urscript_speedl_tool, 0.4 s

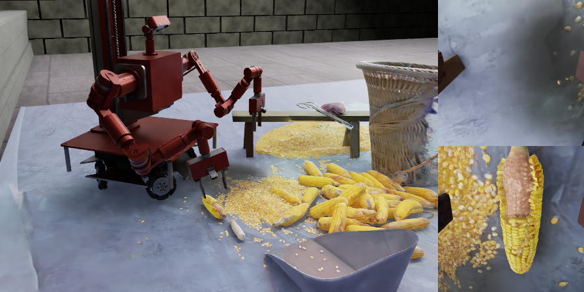R -18 769 1558, 21 97 12, -90 24 -38, 92. L 206 670 2143, 2 100 -3, -37 -2 -93, 94. Camera 904, 0 34 94, 100 0 0

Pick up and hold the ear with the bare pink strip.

speedl(in_tool([0.007, 0.013, 0.132, 0.03, -0.59, -0.07]), a=5) # right
rq_move(48) # right
speedl(in_tool([0.060, 0.184, 0.010, -0.36, 0.37, 0.86]), a=5) # left
rq_move(0) # left
